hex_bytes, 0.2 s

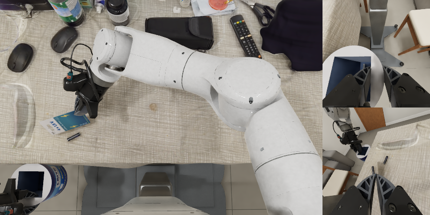R -221 759 110, -56 67 -50, -30 39 87, 1. L -378 873 -155, 43 91 -1, 0 0 -100, 27. Camera 849, 2 99 16, 100 -2 0

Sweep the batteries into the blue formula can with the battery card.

7F38177E280E7F97E3FFF800800800800800800FFF
